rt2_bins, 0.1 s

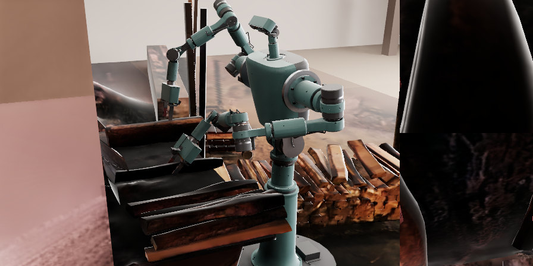R 412 -264 173, 17 12 -98, 1 99 12, 86. L 462 -36 16, 64 -2 -77, -2 -100 1, 86. Camera 961 1676 823, -32 -88 -34, -94 34 0

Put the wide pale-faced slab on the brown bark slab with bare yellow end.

0 128 128 128 128 128 128 0 128 128 128 129 128 128 19
